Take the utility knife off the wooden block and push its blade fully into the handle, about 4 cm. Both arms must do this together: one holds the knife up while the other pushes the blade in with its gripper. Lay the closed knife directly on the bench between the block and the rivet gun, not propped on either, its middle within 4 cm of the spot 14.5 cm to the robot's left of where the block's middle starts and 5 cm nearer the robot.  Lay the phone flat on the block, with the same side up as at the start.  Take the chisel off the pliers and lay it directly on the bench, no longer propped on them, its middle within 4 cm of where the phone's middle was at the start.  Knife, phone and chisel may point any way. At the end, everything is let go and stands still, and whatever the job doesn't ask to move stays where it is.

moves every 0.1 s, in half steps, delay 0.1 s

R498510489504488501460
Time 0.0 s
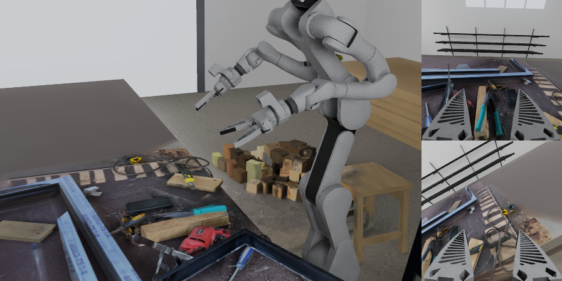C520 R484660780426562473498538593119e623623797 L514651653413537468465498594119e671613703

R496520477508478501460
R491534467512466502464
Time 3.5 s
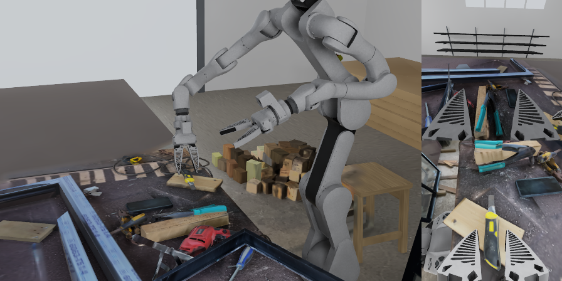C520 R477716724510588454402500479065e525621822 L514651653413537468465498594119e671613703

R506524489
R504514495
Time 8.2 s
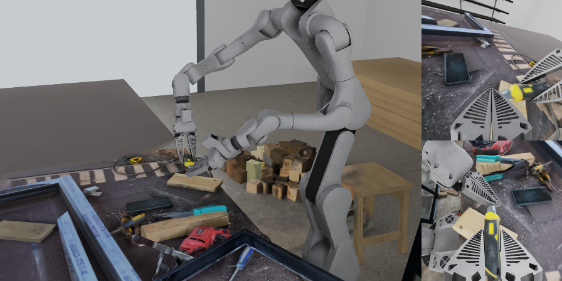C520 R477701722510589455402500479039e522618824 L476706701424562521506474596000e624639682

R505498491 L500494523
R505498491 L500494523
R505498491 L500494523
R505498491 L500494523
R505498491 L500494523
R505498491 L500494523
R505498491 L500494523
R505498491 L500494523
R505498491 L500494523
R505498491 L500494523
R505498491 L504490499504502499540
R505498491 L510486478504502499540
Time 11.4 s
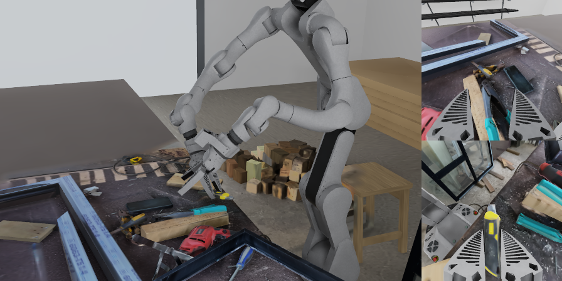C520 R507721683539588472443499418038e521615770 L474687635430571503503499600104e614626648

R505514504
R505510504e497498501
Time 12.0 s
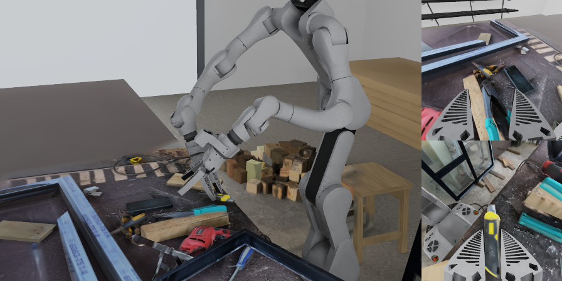C520 R507723683539588473443500418038e521615769 L474687634430571503503499600104e615626648

hold
hold
hold
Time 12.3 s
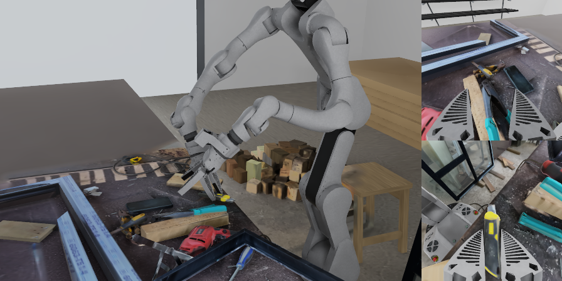C520 R507723683539588473443500418038e521615769 L474687634430571503503499600104e615626648

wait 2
R500500500502500501515
R500500500502500501515
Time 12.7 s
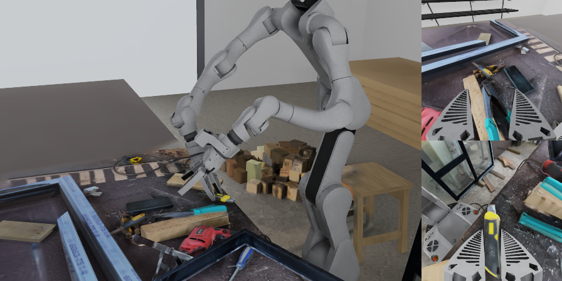C520 R507723683539588473443500418038e521615769 L474687634430571503503499600104e615626648

R500500500500500500514
R499500502500500500505
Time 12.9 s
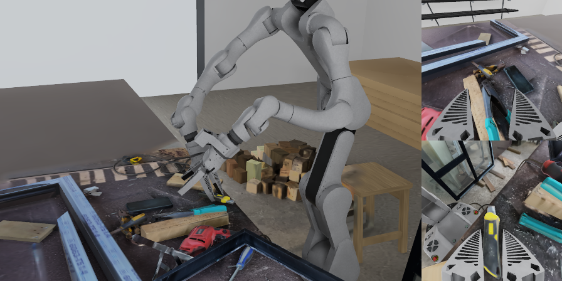C520 R508723683539588473443500418049e521615769 L474687634430571503503499600104e615626648

hold
hold
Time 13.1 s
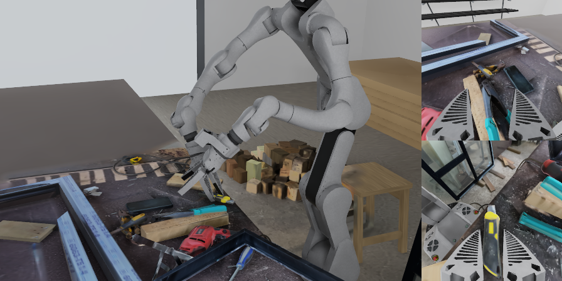C520 R507723683539588473443500418051e521615769 L474687634430571503503499600104e615626648

hold
R494484504
R486466510
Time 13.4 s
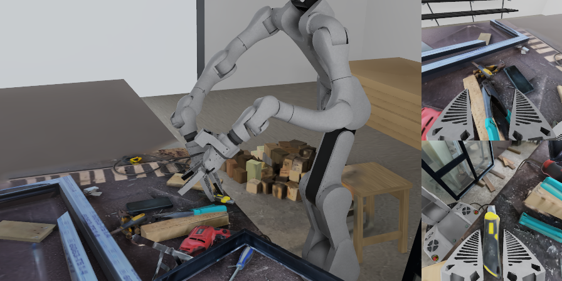C520 R508723683539588473443500417051e520615770 L474687634430571503503499600104e615626648

R475444516 L484508522499494497500
R469428516 L467514543500486494500
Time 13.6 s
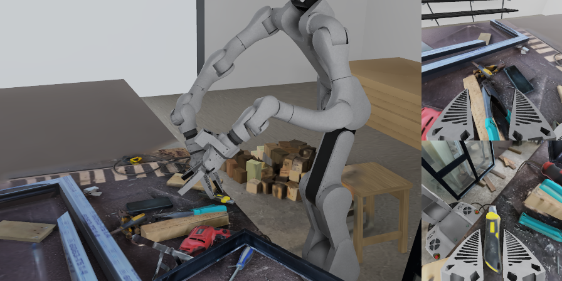C520 R507719684539588474444500417051e518614773 L474688635430571502503500600104e613626649

R457424531498512499500 L444518573503480492500
R446426544496522499500 L431518586503476492500
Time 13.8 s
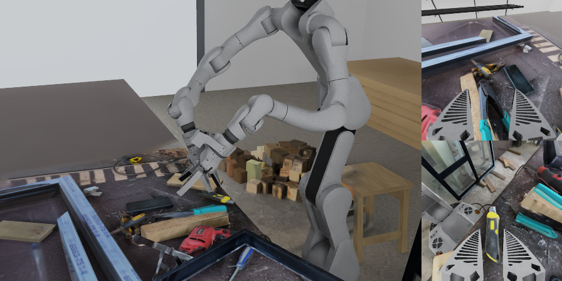C520 R504712686539588473443500418051e513612779 L471690639432574498497500600104e608629653

R438446567492534497500e459474632 L423522600505474493500
R434462576491544497500e477478645 L423522602505474493500
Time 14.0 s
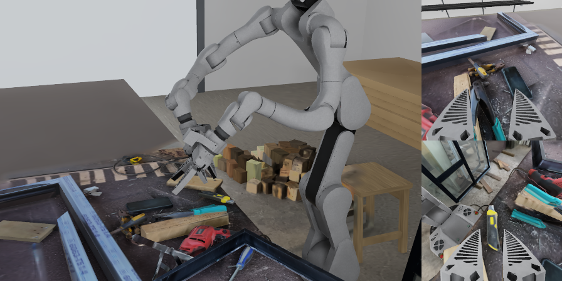C520 R500705690537587468436499423051e509610790 L465693647435576492488500599104e599633662

R429474589492548497500 L424524604505476491500
R435476585491548497500 L424524604505476491500
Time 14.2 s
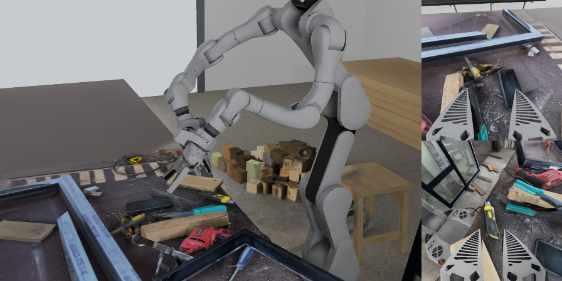C520 R493701697532585459425497434051e507608803 L458696655439578486478500598104e589635674

R443484588491548495500 L431540590505480493500
R445484587491548495500 L439554576504486495500
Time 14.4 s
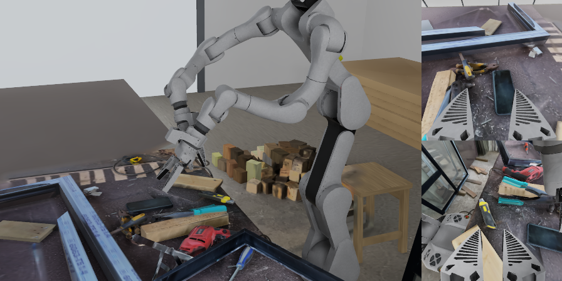C520 R487698704526583451415496447051e509607816 L452700663443580482470501595104e579634684

R445484588491548495500 L462550540503492499500
R446484589491548495500 L478536520e488494487
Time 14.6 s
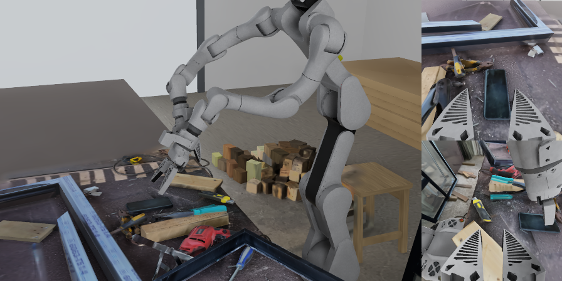C520 R481696712519581444408495462051e513606826 L447706669445581480466500594104e574632690

R446484589491548495500 L493518502e499498474
R449484588491546495500 L500506487
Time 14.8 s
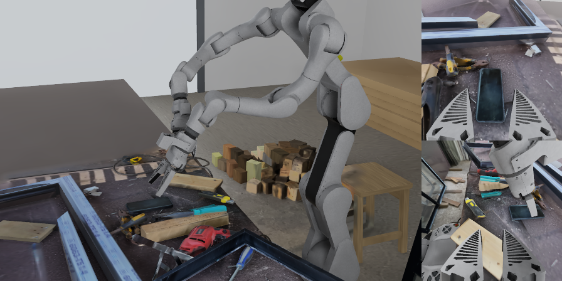C520 R475693719510578438402496478051e517604836 L446709672445581481465498594104e573632689

R446486589491546495500e555480571 L497498490
R445484587491546495500e555478565 L496496499
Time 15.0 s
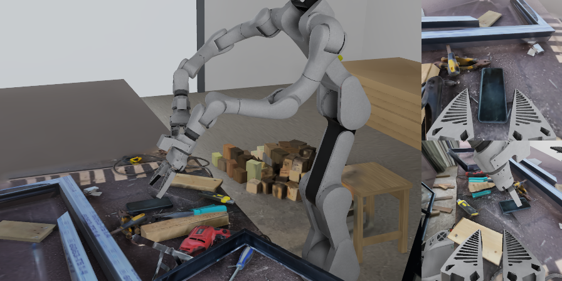C520 R469690727501576434400497495051e522601843 L446710670445581480465499594104e574632688

R473498569496534494500 L496496501
R484500550498524495500 Le499498480
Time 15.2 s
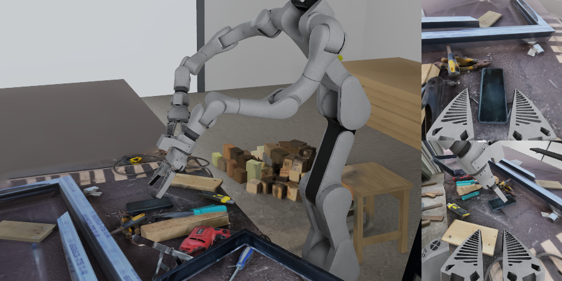C520 R464689734492574433401499510051e527599849 L446709670445581480465499594104e574632687

R490496522498512499500 Le499498480
R495498509 L502502488
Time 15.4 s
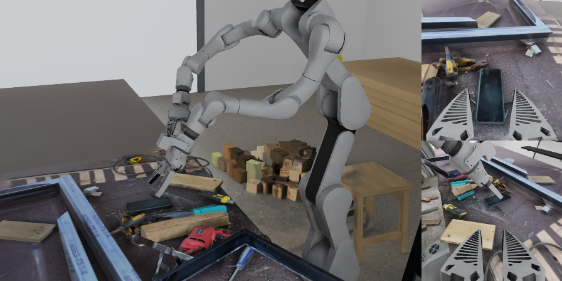C520 R462689738489573433401500517051e529598852 L445709671445581481465499594104e574632686

hold
R497496497 L500500506
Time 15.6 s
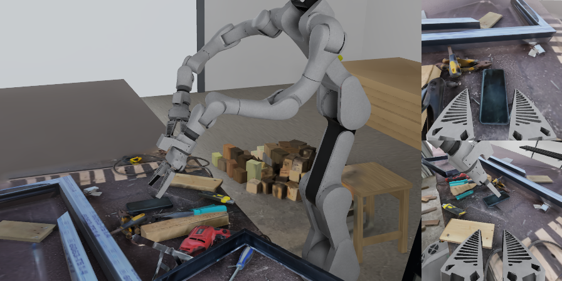C520 R462689739488574433402500518051e529597852 L446709669445581479465500594104e574632686

R497496497 L501500504
hold
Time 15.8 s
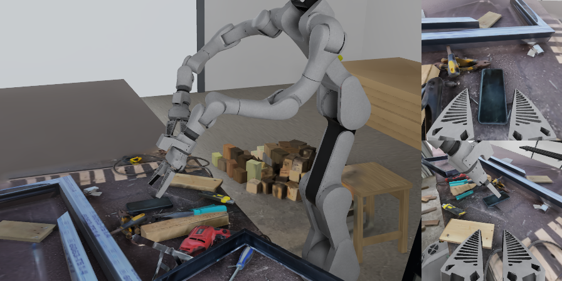C520 R462689739488573433402500518051e529597852 L445709670445581480465499594104e574632686

hold
hold
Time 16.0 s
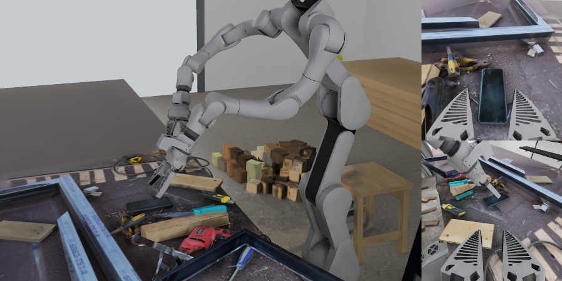C520 R462688739488573433402500518051e529597852 L446709670445581480465499594104e574632685

hold
hold
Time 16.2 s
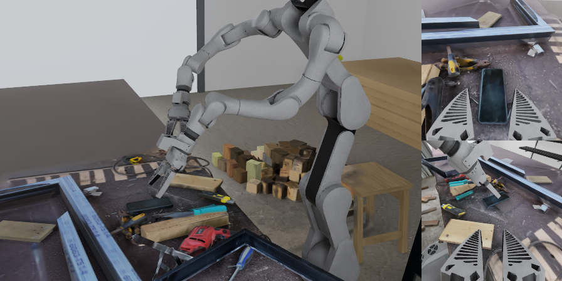C520 R462688739488573433402499518051e529597852 L446709670445581480465499594104e574632685

L490510498
L481520495
L474528495
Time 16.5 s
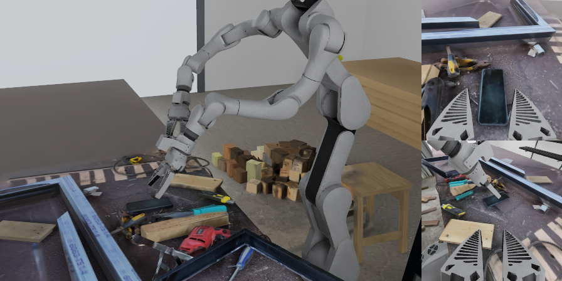C520 R462688739488573433402499518051e529597852 L444710670445581480465500594104e573631685

L472528494
L479528494
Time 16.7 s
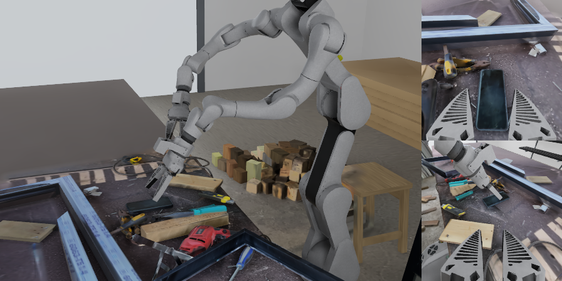C520 R462688739488573433402499518051e529597852 L442713670445581480465499594104e570630684

L483524494e478482477
L491524495e485486477
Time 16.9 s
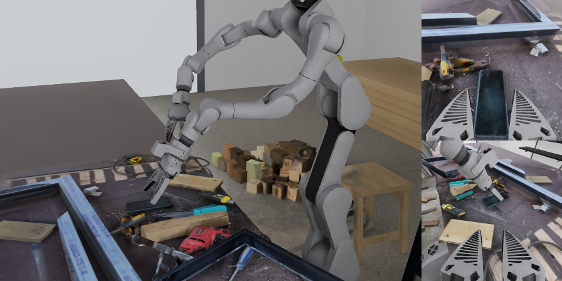C520 R462688739488573433402499518051e529597852 L440716670445581480465499594104e568628682

L498524487
L500522494
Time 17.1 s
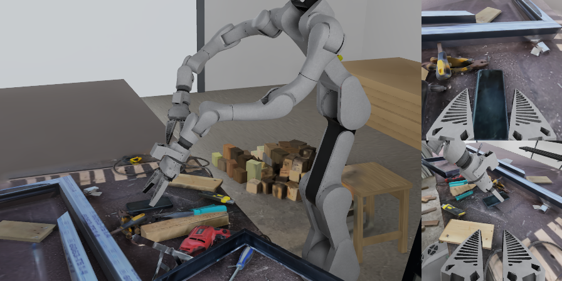C520 R462688739488573433402499518051e529597852 L439718669445581480465499594104e567627680

L500520500
L499516502
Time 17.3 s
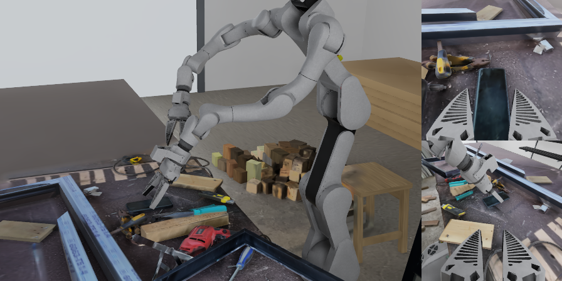C520 R462688739488573433402499518051e529597852 L439720669445581480465499594104e567627680

L500514500
L500510500e491492488
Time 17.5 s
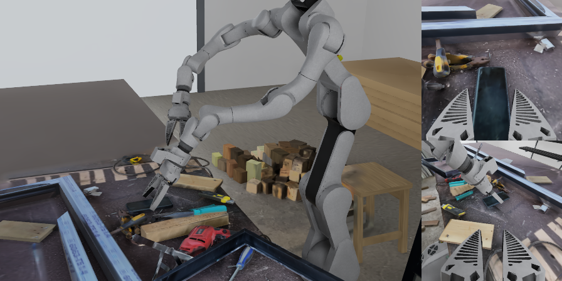C520 R462688739488573433402499518051e529597852 L439722669445581480465499594104e566627680

L498510499e492492487
L502508490
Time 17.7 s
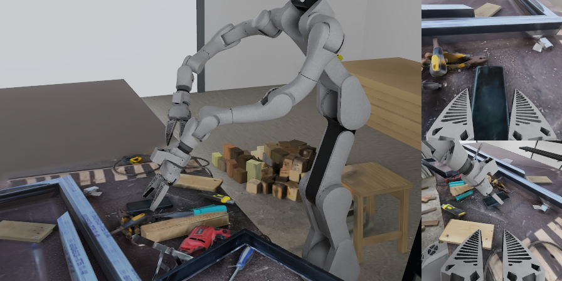C520 R462688739488573433402499518051e529597852 L439723670445581481465499594104e566626679

L500508494
L500504500
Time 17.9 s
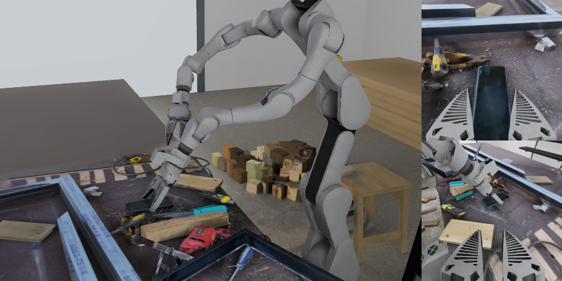C520 R462688739488573433402499518051e529597852 L439724669445581480465499594104e566626678

hold
hold
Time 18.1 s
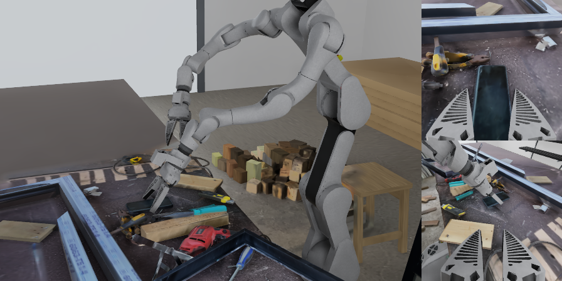C520 R462688739488573433402499518051e529597852 L439724669445581480465500594104e566626678

hold
L499500502500500500495
L499500502500500500495
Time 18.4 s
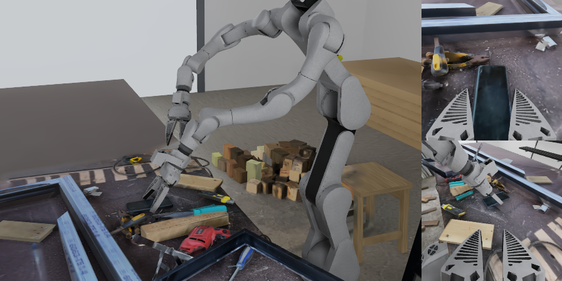C520 R462688739488573433402499518051e529597852 L439724669445581480465500594104e565626678

L499500502500500500490
L500500500500500500490
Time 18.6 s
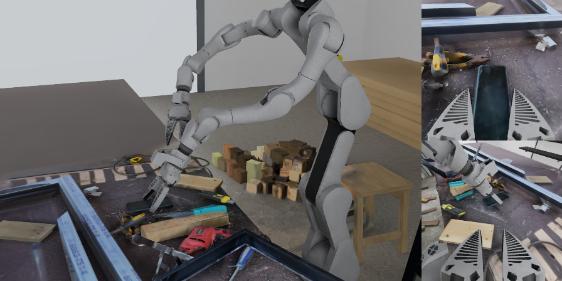C520 R462688739488573433402499518051e529597852 L439724669445581480465500594098e565626678

L500502500500500500490
L500502500500500500490
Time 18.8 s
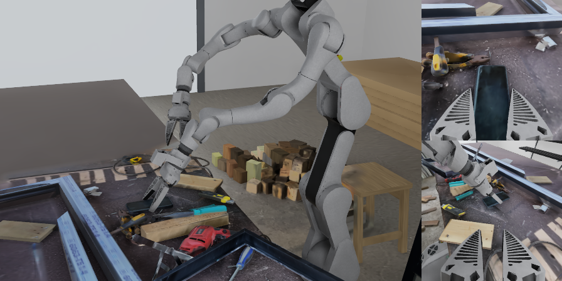C520 R462688739488573433402499518051e529597852 L439724669445581480465500594089e565626678

L500500500500500500490
L502500501501500498490
